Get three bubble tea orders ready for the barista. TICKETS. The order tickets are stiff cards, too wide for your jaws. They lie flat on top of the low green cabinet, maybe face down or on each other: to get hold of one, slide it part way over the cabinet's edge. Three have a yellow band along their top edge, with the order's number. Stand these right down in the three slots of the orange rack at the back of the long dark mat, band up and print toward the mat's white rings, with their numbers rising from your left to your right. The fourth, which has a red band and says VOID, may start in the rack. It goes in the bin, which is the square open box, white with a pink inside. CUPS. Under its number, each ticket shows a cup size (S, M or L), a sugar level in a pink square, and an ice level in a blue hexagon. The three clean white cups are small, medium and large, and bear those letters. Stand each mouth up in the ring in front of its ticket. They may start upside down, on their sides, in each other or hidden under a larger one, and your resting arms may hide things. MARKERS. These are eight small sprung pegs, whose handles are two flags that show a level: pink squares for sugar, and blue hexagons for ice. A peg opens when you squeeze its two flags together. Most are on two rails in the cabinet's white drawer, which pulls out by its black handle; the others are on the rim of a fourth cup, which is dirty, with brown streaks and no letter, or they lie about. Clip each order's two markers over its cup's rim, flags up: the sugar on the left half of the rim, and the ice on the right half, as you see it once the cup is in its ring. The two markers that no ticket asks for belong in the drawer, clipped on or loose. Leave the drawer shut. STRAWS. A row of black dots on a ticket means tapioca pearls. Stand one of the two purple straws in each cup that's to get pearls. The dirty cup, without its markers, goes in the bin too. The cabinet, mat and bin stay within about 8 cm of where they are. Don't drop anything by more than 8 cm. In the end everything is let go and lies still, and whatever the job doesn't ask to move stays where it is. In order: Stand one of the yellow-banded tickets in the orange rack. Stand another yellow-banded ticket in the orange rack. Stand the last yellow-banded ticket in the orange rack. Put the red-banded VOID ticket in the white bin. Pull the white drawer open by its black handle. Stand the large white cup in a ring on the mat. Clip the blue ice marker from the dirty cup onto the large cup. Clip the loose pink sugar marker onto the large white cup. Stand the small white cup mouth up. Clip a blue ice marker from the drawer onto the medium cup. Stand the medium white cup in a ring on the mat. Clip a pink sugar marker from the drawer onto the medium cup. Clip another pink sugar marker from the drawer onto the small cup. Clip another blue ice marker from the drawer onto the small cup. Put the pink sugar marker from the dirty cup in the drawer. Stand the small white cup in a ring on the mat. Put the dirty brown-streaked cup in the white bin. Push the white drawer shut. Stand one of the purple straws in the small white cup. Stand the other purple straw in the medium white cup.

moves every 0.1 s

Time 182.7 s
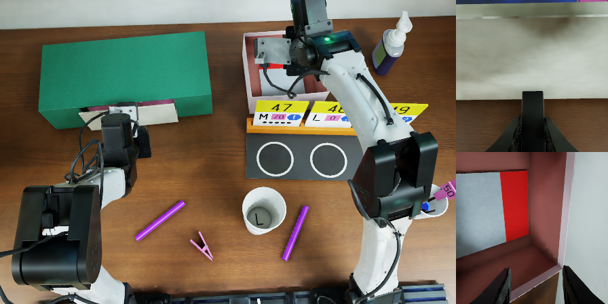C569 R539686387493581558494441581035 L444717348492568572599500511015

L504501461
L504501460
L504501457
L504501462
L504501464
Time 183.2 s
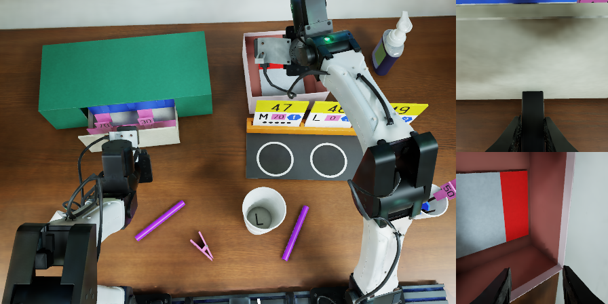C569 R539686387493581558494441581035 L445717334492569572599500511015

L503501465
L504501463
L502501474
L502501478
L502501479
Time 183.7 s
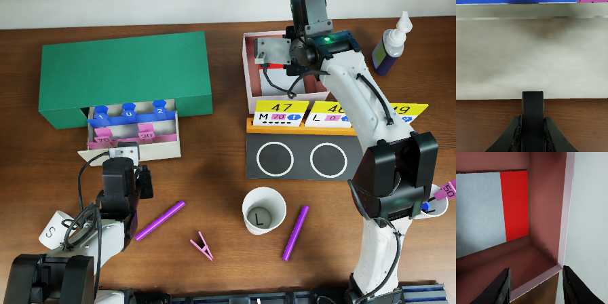C569 R539686387493581558494441581035 L446717325492569572599500511015

L502501478
L502501480
L501501482
L501501483
L501501484
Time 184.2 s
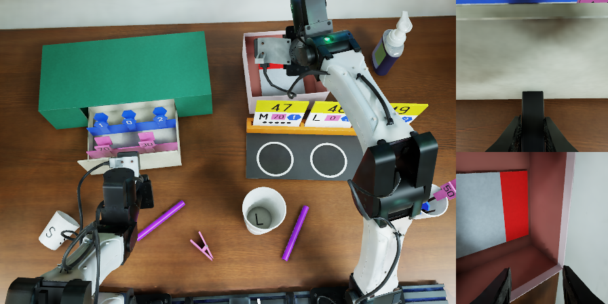C569 R539686387493581558494441581035 L447717319492569572599500511015

L501501485
L501501487
L501501489
L500501491
L500501493
